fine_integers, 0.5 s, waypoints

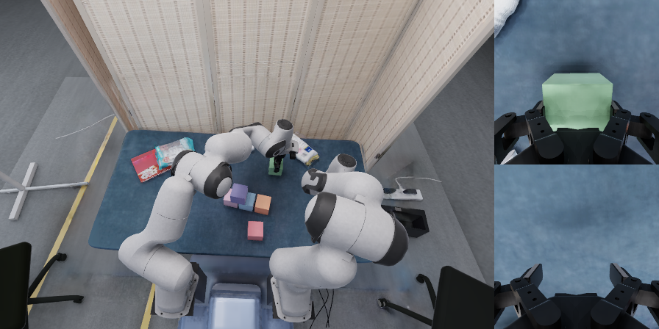R 357 -401 127, 0 0 -100, -98 19 0, 85. L 565 -192 74, 0 0 -100, -100 7 0, 66. Camera -162 -37 1231, 53 0 -85, 3 -100 2
35714,-40107,12727,-19930,24260,-48,8460,56539,-19243,7409,-21425,22954,-16,6631

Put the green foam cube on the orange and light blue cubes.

35713,-40122,12721,-20036,24228,31,8453,44280,-13534,13607,-21308,22902,256,2628
